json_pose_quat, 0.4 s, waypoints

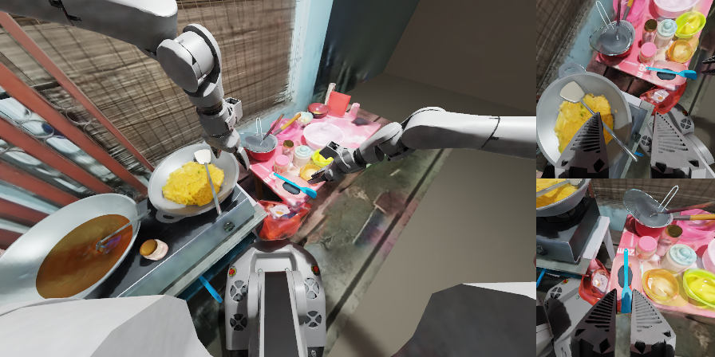R 462 -185 62, 30 37 -88, 78 -63 0, 33. L 445 150 211, 20 2 -98, -42 -90 -11, 114. Base. Head 0 54. Camera 55 23 619, 60 -1 -80, -3 -100 -1
{"right": {"position": [0.462, -0.185, 0.062], "rotation": [0.108, -0.874, -0.418, -0.222], "gripper": 0.033}, "left": {"position": [0.445, 0.150, 0.211], "rotation": [0.033, -0.970, 0.221, -0.097], "gripper": 0.114}, "base": [0.000, 0.000, 0.000], "head": [0.000, 0.939]}

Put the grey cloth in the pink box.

{"right": {"position": [0.463, -0.185, 0.063], "rotation": [0.108, -0.874, -0.418, -0.223], "gripper": 0.035}, "left": {"position": [0.446, 0.150, 0.211], "rotation": [0.032, -0.970, 0.221, -0.097], "gripper": 0.116}, "base": [0.000, 0.000, -0.001]}
